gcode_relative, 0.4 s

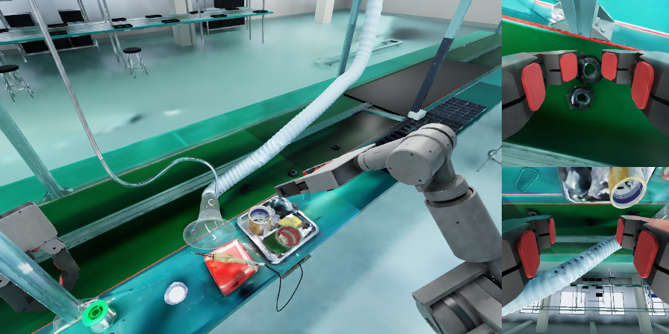R 732 -145 226, 55 39 -74, -59 81 -1, 106. L 446 579 40, -21 -23 -95, -74 67 0, 19. Base. Camera 134 -1 789, 77 0 -63, 0 -100 -1

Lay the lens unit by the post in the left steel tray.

T1 G91 G1 X0.0 Y0.0 Z0.0 A0.0 B0.0 C0.0 S105.9
T2 G91 G1 X-40.5 Y30.9 Z18.9 A-0.5 B0.4 C1.0 S9.7
M100 (base) 0.0 0.0 -0.1
